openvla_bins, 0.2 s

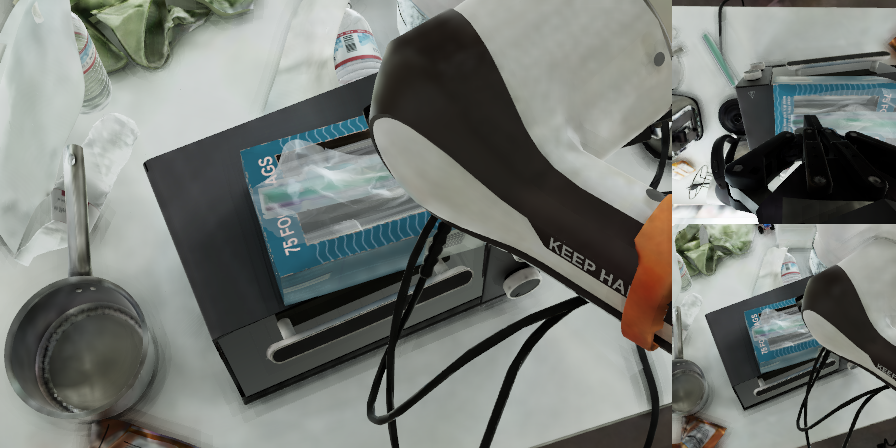R 85 -58 698, 3 38 93, -95 29 -9, 3. Camera 996, -2 -38 -93

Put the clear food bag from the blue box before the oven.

140 148 119 128 128 128 0
